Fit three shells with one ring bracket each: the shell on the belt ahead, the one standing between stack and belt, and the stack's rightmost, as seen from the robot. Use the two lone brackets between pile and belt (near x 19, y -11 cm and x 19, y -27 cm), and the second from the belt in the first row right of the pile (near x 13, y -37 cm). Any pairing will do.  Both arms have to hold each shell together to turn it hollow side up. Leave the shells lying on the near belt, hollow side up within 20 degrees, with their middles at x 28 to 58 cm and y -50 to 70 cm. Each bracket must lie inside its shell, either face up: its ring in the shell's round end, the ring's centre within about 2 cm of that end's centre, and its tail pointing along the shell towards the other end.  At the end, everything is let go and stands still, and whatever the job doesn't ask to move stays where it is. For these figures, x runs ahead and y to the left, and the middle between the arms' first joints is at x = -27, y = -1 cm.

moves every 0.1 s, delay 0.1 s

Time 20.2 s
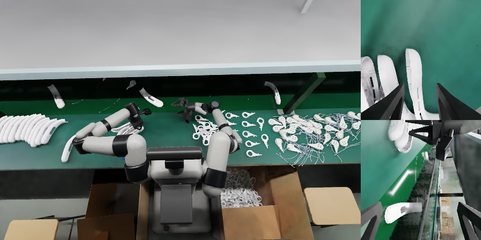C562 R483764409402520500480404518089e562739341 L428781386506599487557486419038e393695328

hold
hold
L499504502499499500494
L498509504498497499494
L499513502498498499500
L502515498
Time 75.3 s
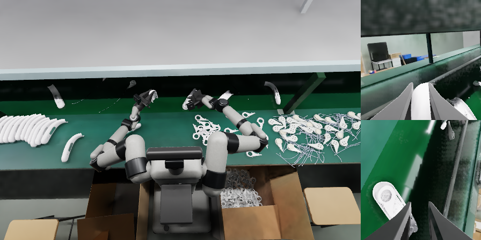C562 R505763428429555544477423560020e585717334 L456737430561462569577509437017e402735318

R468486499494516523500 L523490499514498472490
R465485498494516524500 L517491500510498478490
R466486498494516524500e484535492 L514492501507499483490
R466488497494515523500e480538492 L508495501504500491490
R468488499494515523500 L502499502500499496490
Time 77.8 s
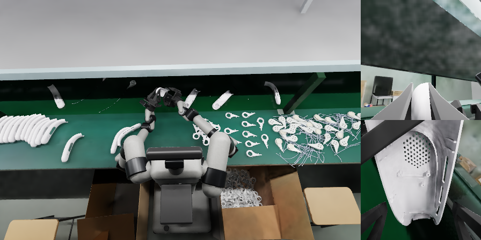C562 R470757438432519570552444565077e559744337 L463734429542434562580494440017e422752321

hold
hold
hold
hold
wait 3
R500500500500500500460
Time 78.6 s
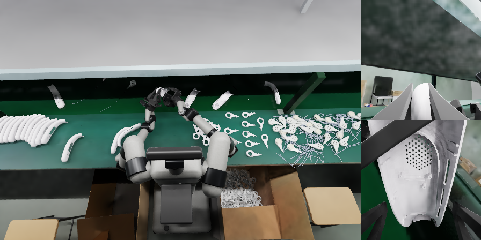C562 R470757438431519570551444565077e559744337 L463734429542434562580494440017e422752321

R500500500500500500460
R500500500500500500460
R500500500500500500460
R500500500500500500460
R500500500500500500460
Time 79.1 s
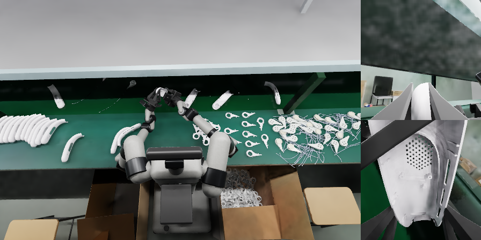C562 R470757438431519570551444565050e559743337 L463734429542434562580494440017e422752321

R504502499498500496490 L500503501498501496490
R507505498495500493490 L501505502495501492490
R514508496491500486490 L503511504490501485490
R519512494487501481490 L504516505487501481490
R523512494485501478490 L506519505485501478490
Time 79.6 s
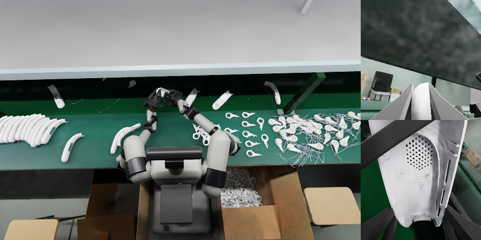C562 R474760437437539567541443571050e562738340 L464738431531435569576474441017e425753319

R523511494485501478490 L506519506485501478490
R522509494486501478490 L506520505486501477490
R522509495486501478490 L506521505486501477490
R522509494485501478490 L507523505485501477490
R521508494485501478490 L507524505485501477490e523511489
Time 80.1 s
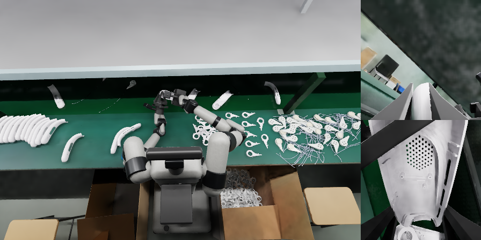C562 R486766434461575553522451585050e565722349 L467749434510448585556433452017e433758316

R520506495485501477490 L508525504485501477490e524511488
R518505496485501477490 L508525503485500477490
R517504496485501477490e475464521 L509526503485500477490
R518504496486501478490e471465518 L511526502485501477490
R517503496486501479490 L512527501485501478490
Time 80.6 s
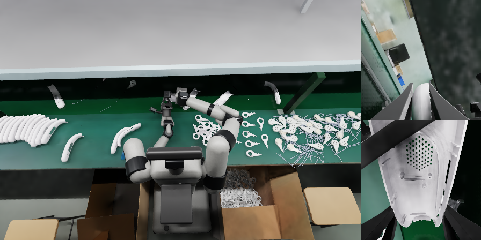C562 R496770432497595531507470595050e555704359 L473762435495472596522406473017e443762312

R516504496486501478490 L512527500485500478490
R511501497489501483490 L509520500489499482490
R505500498493501488490 L504514500492499487490
R501500499496501495490 L501508500496499493490
R498500499 L497503500499499497490
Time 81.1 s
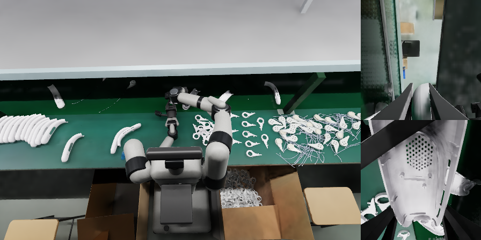C562 R503772430524596514503484599050e543694363 L479771435492490599497401490017e449763310

R498500500 L496500501
R497500499 L496501501
R497500499 L496501500
R497500499 L496500500
R498501499 L496501500
R498500499 L497501501
L497501501
L498500500
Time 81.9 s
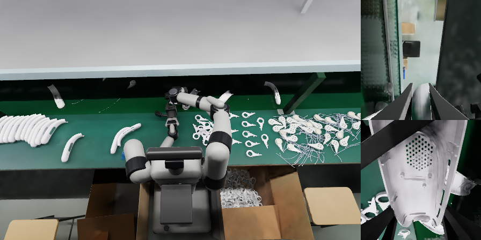C562 R503772430524596514503485599050e542693364 L478771435492490599496401490017e450763309

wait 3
L499500500500499500514
L499501500499499500514
L499500500500499501513
L504500499
L504499499
L503500500
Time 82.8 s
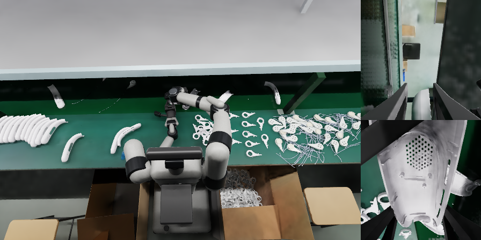C562 R502772430523596513504486599050e542693364 L477771435490490599496401490030e450763308

L503500500
L504501488
L504501477
L496504470498504501500
L486509470495506504500
R507501503500496498490 L472506493492511508500
